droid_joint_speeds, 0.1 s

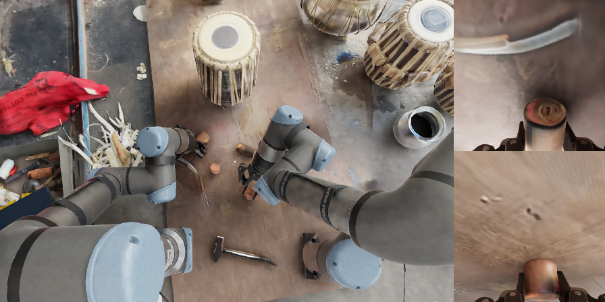R joints -44 -103 -140 -44 129 64, 190 -60 22, -60 28 -74, -42 -91 0, 35. L joints -85 -91 -153 -11 72 -134, 364 117 21, 29 -28 -91, 70 71 0, 39. Camera 74 0 989, 26 2 -97, 3 -100 -1

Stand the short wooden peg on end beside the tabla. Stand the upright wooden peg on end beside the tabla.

[-0.05, 0.33, 0.12, -0.48, -0.01, -0.04, 1.00, -0.19, 0.08, 0.32, -0.38, 0.07, -0.25, 1.00]
